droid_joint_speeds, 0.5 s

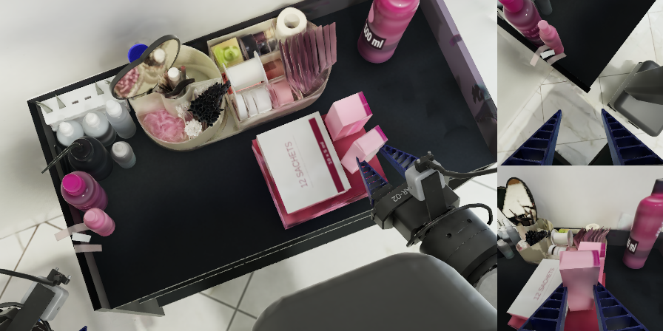R joints -3 -72 68 -130 70 54 28, 312 -214 160, 92 25 -30, 24 -97 -6, 33. L joints -1 108 -38 -136 61 19 86, 242 278 145, 30 -37 -88, -78 -63 0, 55. Camera 142 40 1140, 21 -8 -97, -36 -93 0

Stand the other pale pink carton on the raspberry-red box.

[0.01, 0.08, 0.01, 0.08, 0.08, 0.05, -0.05, 0.82, 0.00, 0.00, 0.00, 0.00, 0.00, 0.00, 0.00, 0.46]
